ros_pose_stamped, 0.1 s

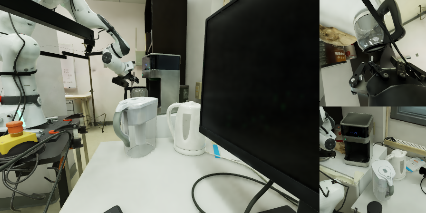R 575 353 201, 58 69 -43, -65 71 26, 66. Camera 364 -817 221, 34 92 -19, 94 -34 0
pose: {position: {x: 0.5746, y: 0.3534, z: 0.2013}, orientation: {x: -0.239, y: 0.810, z: 0.294, w: 0.447}}
gripper: {position: 0.0655}

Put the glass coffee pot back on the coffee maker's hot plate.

pose: {position: {x: 0.5861, y: 0.3486, z: 0.1825}, orientation: {x: -0.196, y: 0.821, z: 0.320, w: 0.430}}
